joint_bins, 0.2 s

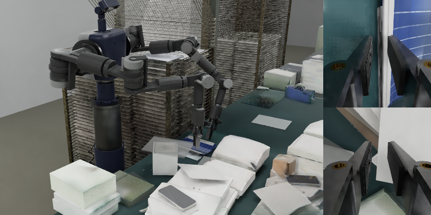R joints -9 82 10 -49 78 91 6, 580 -186 206, -1 1 -100, 56 -83 -1, 18. L joints -8 91 99 -51 141 65 42, 548 251 49, -15 -43 -89, -28 -85 46, 17. Camera 943 -1677 951, -32 88 -34, 94 34 0

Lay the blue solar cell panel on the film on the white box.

128 128 128 128 128 128 128 66 127 128 128 123 127 125 130 62
